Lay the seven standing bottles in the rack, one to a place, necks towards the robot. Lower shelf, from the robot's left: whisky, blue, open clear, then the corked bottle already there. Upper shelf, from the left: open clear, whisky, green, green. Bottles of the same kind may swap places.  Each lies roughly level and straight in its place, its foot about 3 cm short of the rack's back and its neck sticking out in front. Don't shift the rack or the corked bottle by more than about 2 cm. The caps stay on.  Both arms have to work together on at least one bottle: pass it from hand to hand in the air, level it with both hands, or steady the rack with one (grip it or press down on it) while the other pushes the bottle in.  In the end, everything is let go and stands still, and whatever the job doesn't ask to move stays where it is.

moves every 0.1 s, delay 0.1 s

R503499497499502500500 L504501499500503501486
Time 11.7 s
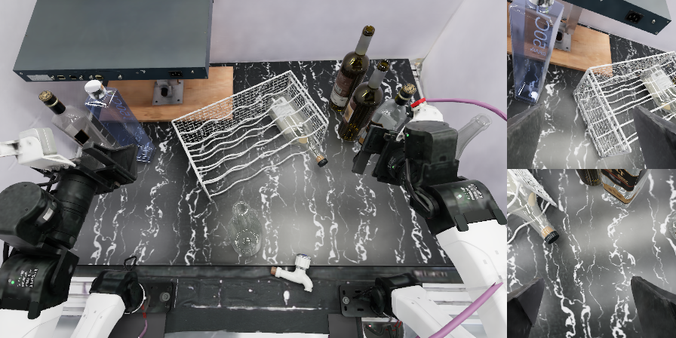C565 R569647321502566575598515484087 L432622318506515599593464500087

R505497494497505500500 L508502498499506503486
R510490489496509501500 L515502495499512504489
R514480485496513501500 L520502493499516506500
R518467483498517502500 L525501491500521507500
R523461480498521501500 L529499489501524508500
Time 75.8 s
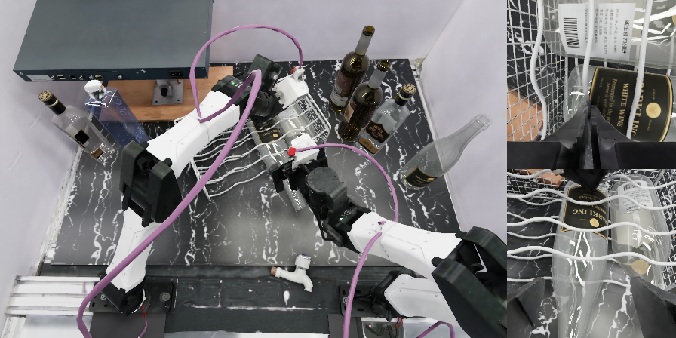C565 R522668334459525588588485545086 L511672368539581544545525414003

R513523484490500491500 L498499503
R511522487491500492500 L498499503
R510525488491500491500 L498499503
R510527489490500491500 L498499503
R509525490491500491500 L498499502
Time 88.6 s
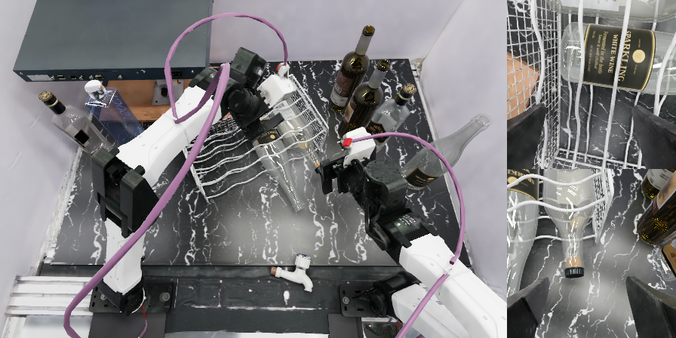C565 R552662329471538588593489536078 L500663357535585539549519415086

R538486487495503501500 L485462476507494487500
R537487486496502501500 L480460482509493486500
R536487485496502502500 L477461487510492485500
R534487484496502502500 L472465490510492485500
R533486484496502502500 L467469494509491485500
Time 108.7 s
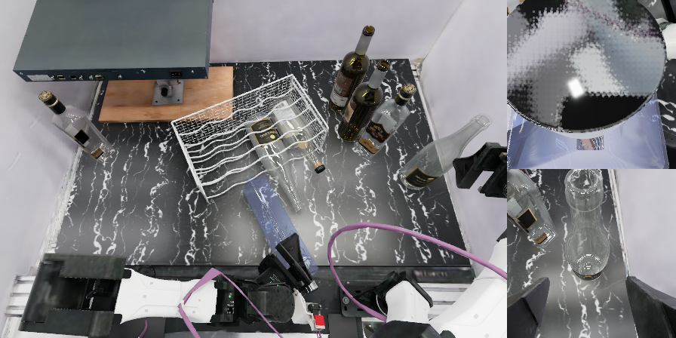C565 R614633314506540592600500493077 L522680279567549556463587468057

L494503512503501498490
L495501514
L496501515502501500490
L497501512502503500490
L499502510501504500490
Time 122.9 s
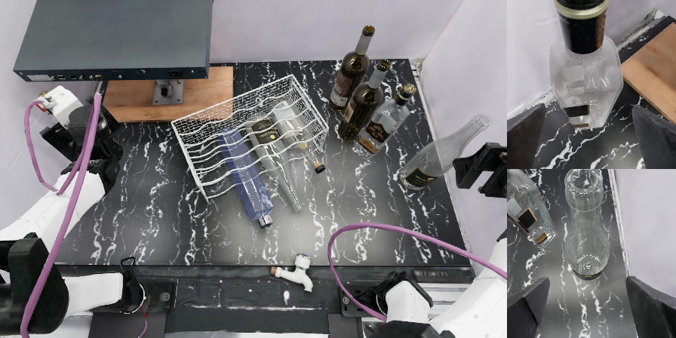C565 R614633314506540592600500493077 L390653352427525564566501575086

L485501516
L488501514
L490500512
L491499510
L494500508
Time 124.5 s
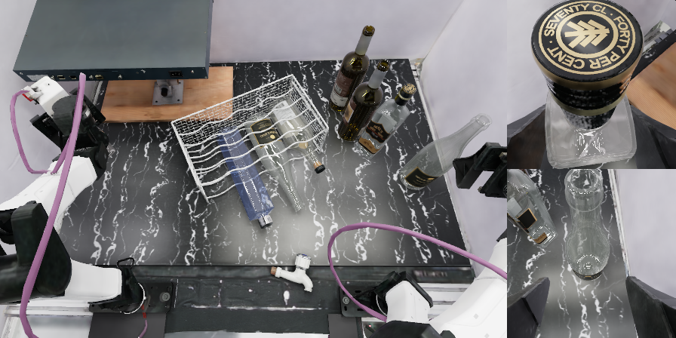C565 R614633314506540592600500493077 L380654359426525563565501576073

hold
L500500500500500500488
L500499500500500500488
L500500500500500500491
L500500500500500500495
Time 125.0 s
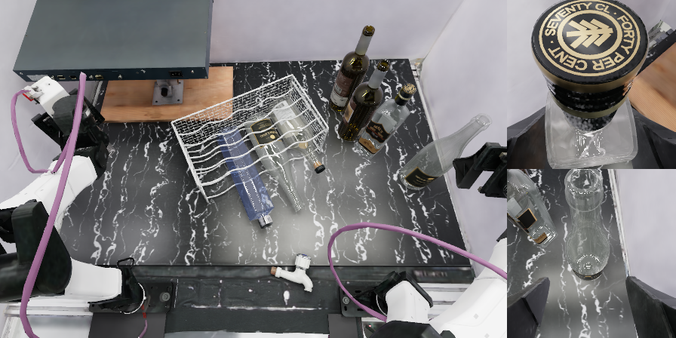C565 R614633314506540592600500493077 L380654360426525563565501576066

L500500500500500500495
L500500500500500500495
L500500500500500500460
hold
hold
hold
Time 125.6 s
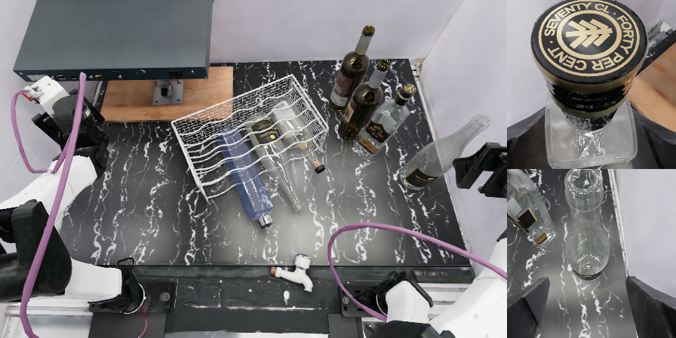C565 R614633314506540592600500493077 L380654360426525563565501576066

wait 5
L499493502503499500490
L498485504506499501490
L498481504508499501490
L498477505509499502490
L498471504509499502490
L498465504509499501490
L498453503509499501490
L498441502509499502490
L499431500510499503490
L499422498512498503490
L499428497514498504490
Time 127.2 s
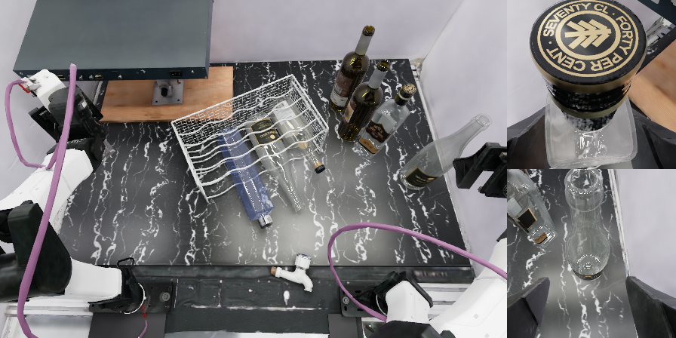C565 R614633314506540592600500493077 L380652360427530562566505575065

L504434489512499505490
L509443481510501506490
L519451472505503508490
L527454466502506510490
L528461469502506509490
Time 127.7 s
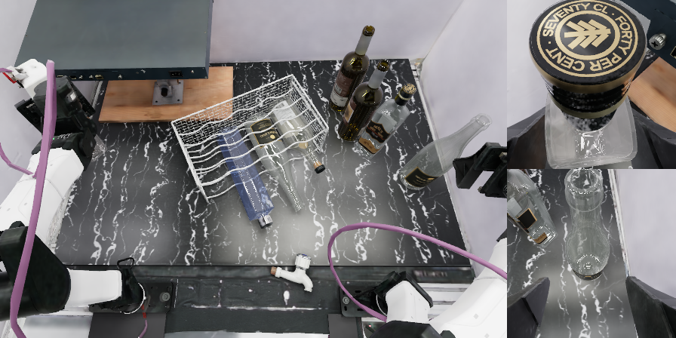C565 R614633314506540592600500493077 L382642357428528563567508574065

L531470467500506510490
L529477466498506511490
L532482464497507512490
L535482462497508512490
L534480463498509512490
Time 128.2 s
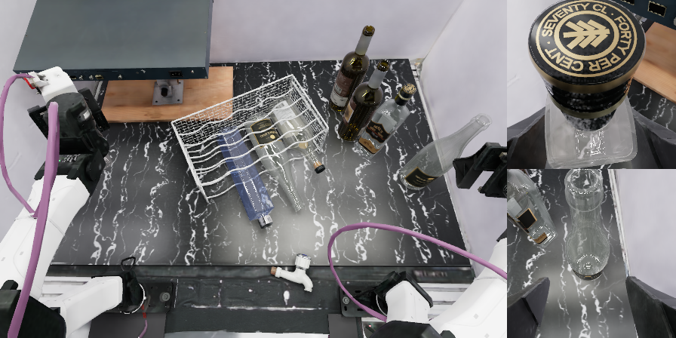C565 R614633314506540592600500493077 L396638347436528571577520561065

L530481465499507512490
L528484465498508513490
L528489465497508513490
L523492468497507512490
L523493467497508513490
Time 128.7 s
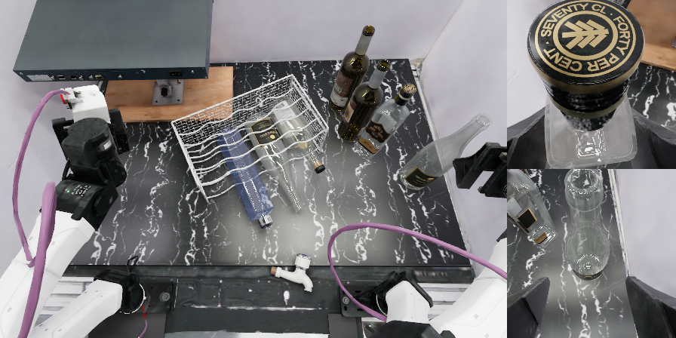C565 R614633314506540592600500493077 L412637336448527581584533544065

L523495466497508514490
L517495470498506513490
L519497469497508514490
L518498468497508515490
L510499472498505513490
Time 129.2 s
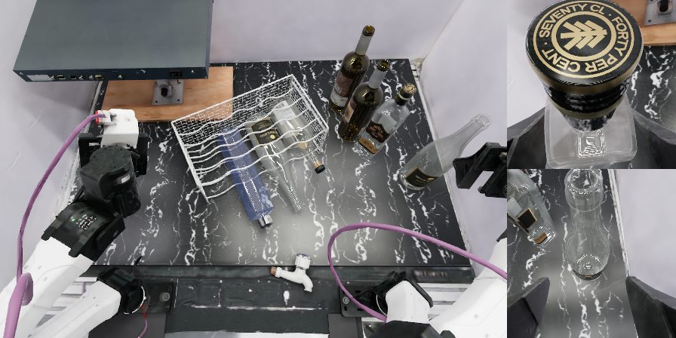C565 R614633314506540592600500493077 L426637326462526589586546523065

L513501471497507514490
L513502471497508515490
L517505468497511519490
L520508467497514519490
L516509469498513520490
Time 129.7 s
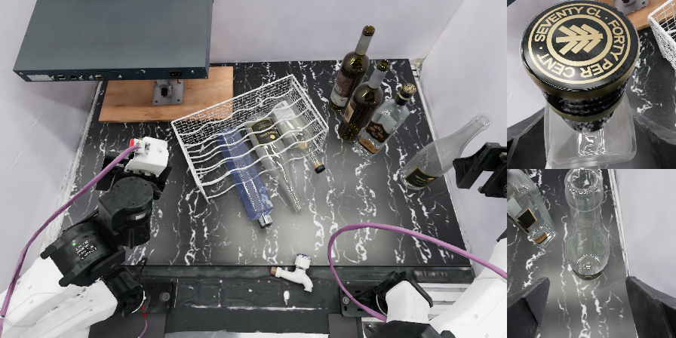C565 R614633314506540592600500493077 L438639316480526594583556502065

L512508471499511521490
L511509473500511522490
L510510474502512523490
L510511476503512523490
L510512477504512523490
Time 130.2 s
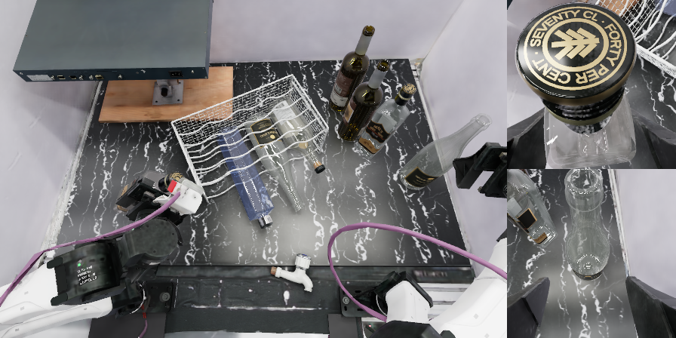C565 R614633314506540592600500493077 L452643305504529596569569476064

L512513478505512523490
L514514479506513523490
L504511487507506519490
L504511488508506518490
L507510488508507517490
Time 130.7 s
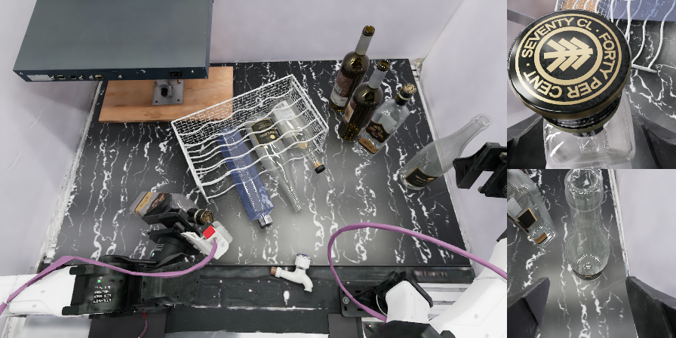C565 R614633314506540592600500493077 L464650294524534591547578458064

L504507489509507516490
L509510486509509517490
L510512486509510518490
L509511488510509517490
L512513485510511517490
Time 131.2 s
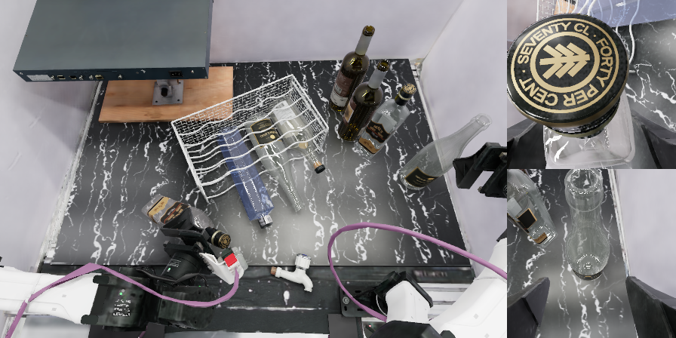C565 R614633314506540592600500493077 L472656287534538586529583452064

L514513483509512517490
L512511486510511516490
L515513483509513517490
L516512483510514517490
L513510486511513516490
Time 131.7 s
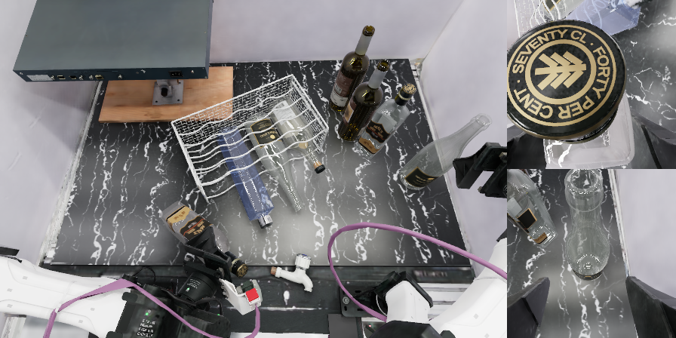C565 R614633314506540592600500493077 L481664277544544578507585448064

L516511485511515517490
L519511485511516517490
L515508489512514515490
L518511489512516517490
L521511491513518516490
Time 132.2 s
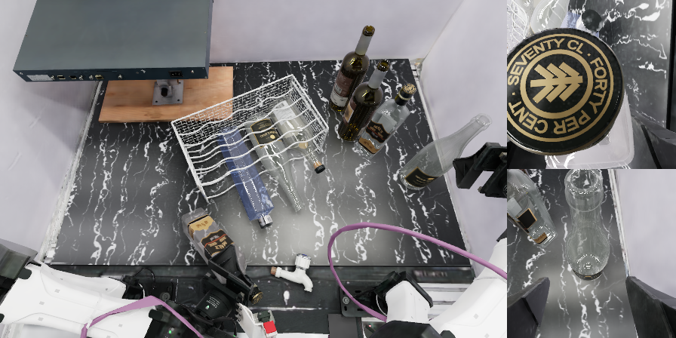C565 R614633314506540592600500493077 L489671269551550570485585450064

L522512497514519517490
L521513501514519517490
L516511507514516515490
L512508513513514513490
L508506518513511511490
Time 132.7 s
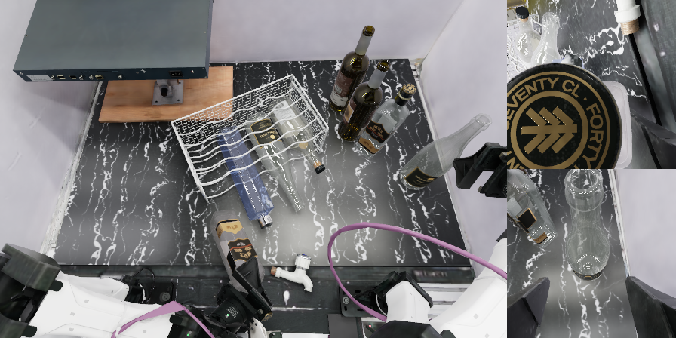C565 R614633314506540592600500493077 L498679264558557559461582459064

L506505520513510510490
L504505520512509508490
L503506520511509507490
L501505521510508506490
L501506521509507505490
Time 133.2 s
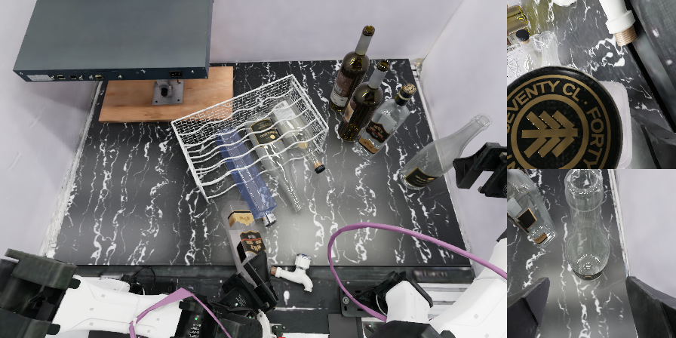C565 R614633314506540592600500493077 L501684269558559555448580469063

L499504519507505504490
L498503517506504502490
L495504511504502502490
L494504506503501501490
L493505503502500501490
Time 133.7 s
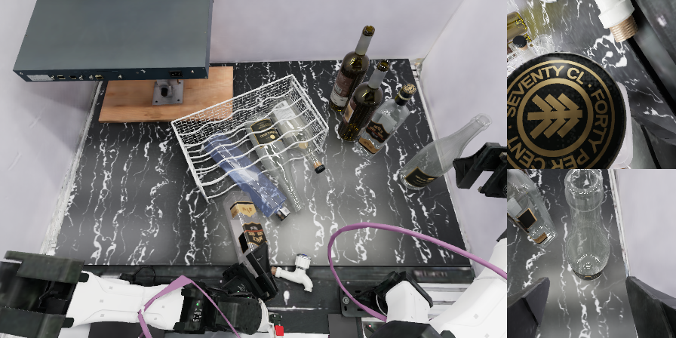C565 R614633314506540592600500493077 L502687275558561554442578474063

L492507502501500502490
L491509501500500502490
L490510501
L489511501499500503490
L489510501
